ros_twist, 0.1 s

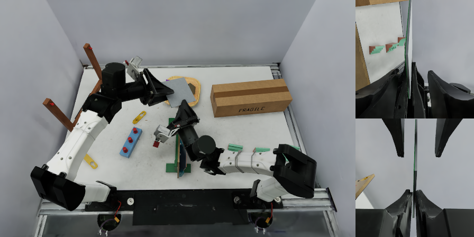R 275 -3 319, 87 41 27, -9 -40 91, 3. L 302 50 350, 46 -83 -33, -8 -41 91, 41. Camera -161 5 959, 51 1 -86, -1 -100 -2

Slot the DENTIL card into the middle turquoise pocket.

right_twist: {linear: {x: 0.000, y: 0.000, z: 0.000}, angular: {x: 0.00, y: 0.00, z: 0.00}}
right_gripper: {position: 0.000}
left_twist: {linear: {x: 0.000, y: 0.000, z: 0.003}, angular: {x: 0.00, y: 0.00, z: 0.00}}
left_gripper: {position: 0.042}
